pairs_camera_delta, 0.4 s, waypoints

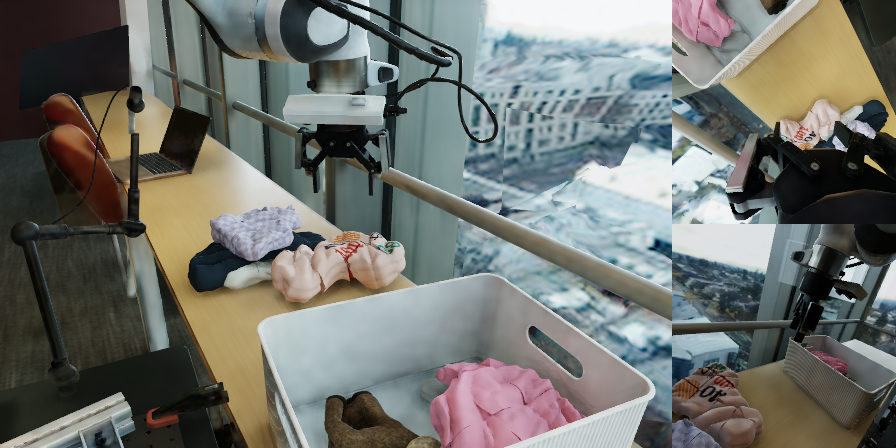R 13 -52 807, 4 87 49, -98 -6 20, 86. Camera 527, 0 -92 -39

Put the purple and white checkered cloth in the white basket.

position x=-89 y=-61 z=+128 rotation rx=+2.8 ry=-2.3 rz=-3.3 grip=-1
